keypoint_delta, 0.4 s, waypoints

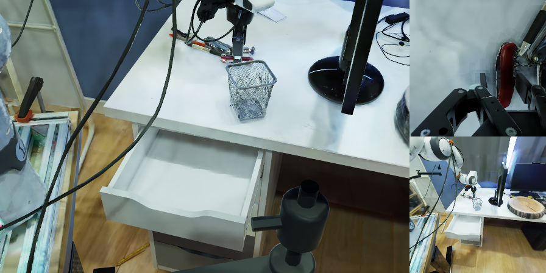R 91 686 1061, 0 100 -2, 13 2 99, 43. Camera 708, 0 68 73, 100 0 0

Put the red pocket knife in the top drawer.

R501506504502502499502500508
